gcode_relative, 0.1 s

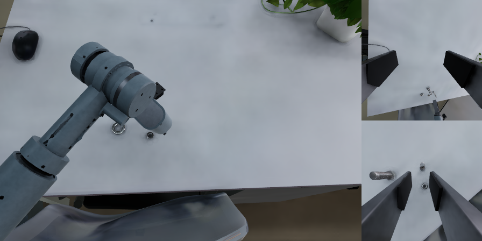R 642 -67 91, 26 14 -95, 42 -91 -2, 31. L 463 419 226, 33 1 -94, 94 0 33, 88. Camera 583 -315 631, 20 35 -91, 93 -36 6

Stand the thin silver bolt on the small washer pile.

T1 G91 G1 X0.7 Y-0.5 Z-4.1 A0.0 B0.0 C0.0 S31.2
